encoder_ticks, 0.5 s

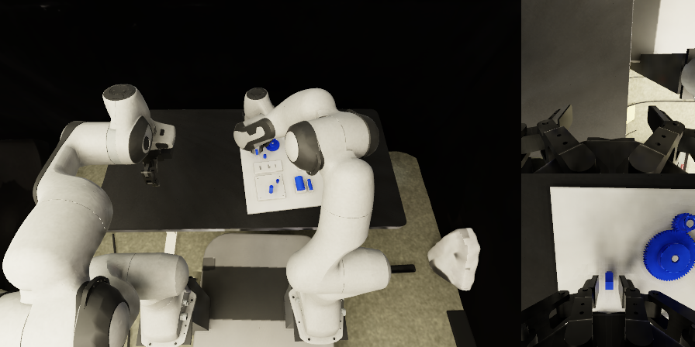R joints 1 33 18 -114 -17 144 -22, 577 -59 39, 0 0 -100, 12 -99 0, 24. L joints -1 -40 1 -154 1 112 44, 324 250 297, -4 1 -100, -100 0 4, 85. Camera -182 -46 1140, 50 -2 -86, -3 -100 1
2054,2426,2254,755,1855,3691,1796,24,2042,1597,2054,300,2055,3318,2553,85

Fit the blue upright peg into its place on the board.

2053,2423,2255,757,1858,3686,1794,0,2042,1597,2054,300,2055,3318,2553,85
